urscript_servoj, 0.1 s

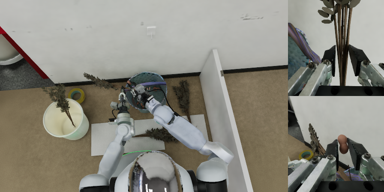R joints -42 66 -15 105 32 -23 13, 571 76 472, 79 55 -25, 57 -82 0, 15. L joints 65 -77 -3 -102 -108 -29 -9, 574 121 391, 98 -2 -21, 21 12 97, 22. Camera 22 17 1636, 37 -2 -93, -9 -100 -2
servoj([-0.7258, 1.1521, -0.2683, 1.8295, 0.5660, -0.4078, 0.2283]) # right
rq_move(215) # right
servoj([1.1339, -1.3383, -0.0592, -1.7717, -1.8867, -0.5102, -0.1631]) # left
rq_move(197) # left

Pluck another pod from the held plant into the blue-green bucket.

servoj([-0.7858, 1.0272, -0.2099, 1.9080, 0.6106, -0.3744, 0.1883]) # right
rq_move(255) # right
servoj([1.1342, -1.3377, -0.0592, -1.7727, -1.8876, -0.5078, -0.1644]) # left
rq_move(255) # left
